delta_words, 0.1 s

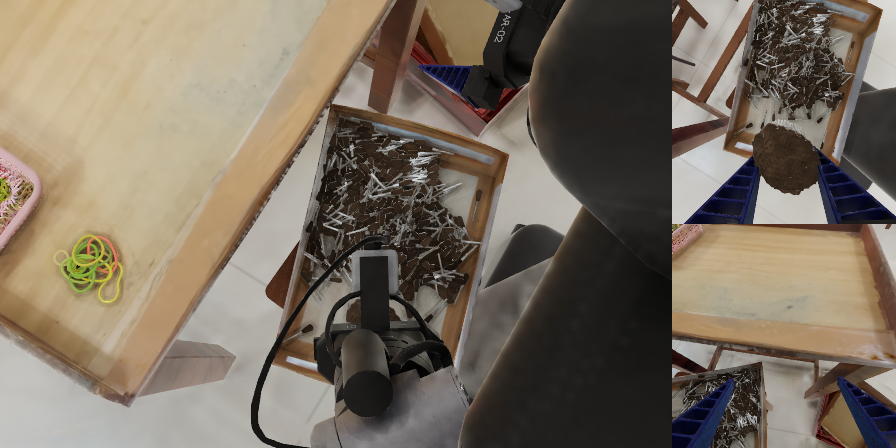R 113 813 341, -74 60 31, 38 -1 93, 103. L 43 901 35, 0 93 38, 100 -1 4, 49. Camera 901, 0 99 16, 100 0 0

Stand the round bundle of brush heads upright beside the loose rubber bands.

L left 35 up 35 away 29 tipaway 1 close 42
